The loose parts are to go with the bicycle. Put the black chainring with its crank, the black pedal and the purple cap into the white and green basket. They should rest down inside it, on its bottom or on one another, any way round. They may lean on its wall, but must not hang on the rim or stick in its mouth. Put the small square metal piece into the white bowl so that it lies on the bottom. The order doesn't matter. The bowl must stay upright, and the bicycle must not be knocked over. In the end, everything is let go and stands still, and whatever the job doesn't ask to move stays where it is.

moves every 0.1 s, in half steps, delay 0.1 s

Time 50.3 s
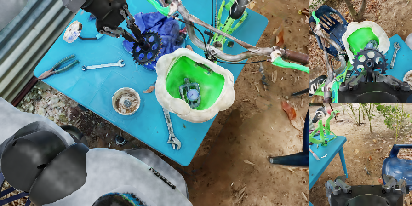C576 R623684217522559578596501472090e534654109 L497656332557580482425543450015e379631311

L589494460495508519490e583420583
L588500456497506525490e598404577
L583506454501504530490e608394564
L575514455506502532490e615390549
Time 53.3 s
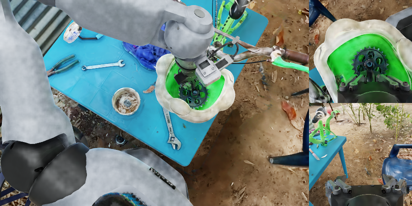C576 R623684217522559578596501472090e534654109 L529694314514599493413509451015e434594335

L500500500500500500518
L502500499500500500515
L500500500498500501505e503484492
Le501484493
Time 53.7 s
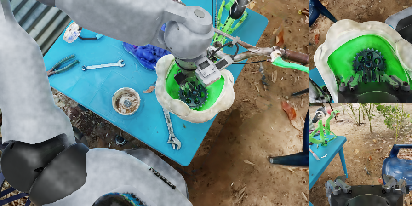C576 R623684217522559578596501472090e534654109 L529694314515599492413509451031e434593334

hold
hold
hold
hold
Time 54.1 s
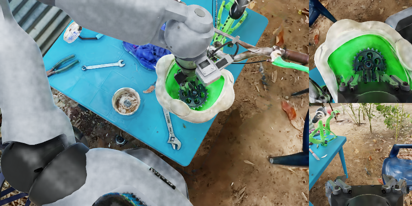C576 R623684217522559578596501472090e534654109 L529694314514599493413509451032e435592334

L503484501e498492494
L508442510e491480489
L515388516502498499500e485468478
L517350515e480458471
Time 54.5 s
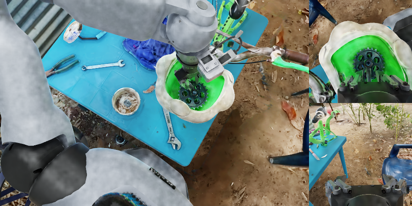C576 R623684217522559578596501472090e534654109 L529683315512599492413507450032e433589331

L511340506e477458468
L504358499502500495500e478464472
L502404495e485476480
L502458499e493490492
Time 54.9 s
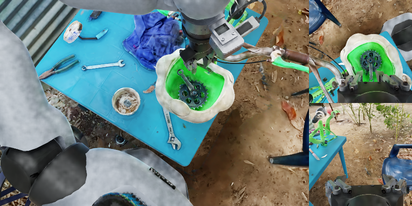C576 R623684217522559578596501472090e534654109 L529656315514599493414509450032e430583327

L500490500
hold
hold
hold
